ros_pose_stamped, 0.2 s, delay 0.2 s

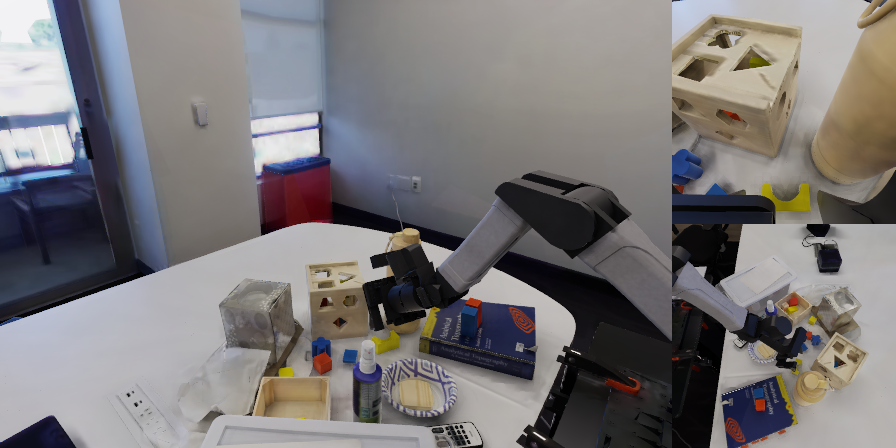R 569 -132 79, 73 -36 -59, -45 -90 -1, 72. Camera 174 512 619, 60 -71 -37, -77 -63 -2
pose: {position: {x: 0.5693, y: -0.1322, z: 0.0787}, orientation: {x: 0.866, y: -0.206, z: 0.444, w: 0.100}}
gripper: {position: 0.0716}

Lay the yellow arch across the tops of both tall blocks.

pose: {position: {x: 0.5619, y: -0.1315, z: 0.0647}, orientation: {x: 0.876, y: -0.197, z: 0.429, w: 0.097}}
gripper: {position: 0.0714}
